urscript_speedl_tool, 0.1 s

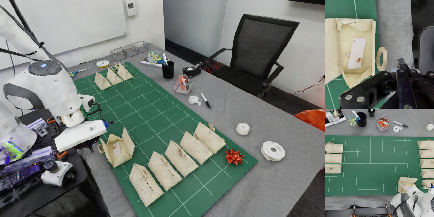R -301 528 366, 0 100 -1, -87 -1 -49, 0. Camera 627, -4 68 74, 100 5 0

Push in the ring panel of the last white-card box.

speedl(in_tool([0.001, -0.071, 0.001, 0.00, 0.00, 0.00]), a=5)
rq_move(255)
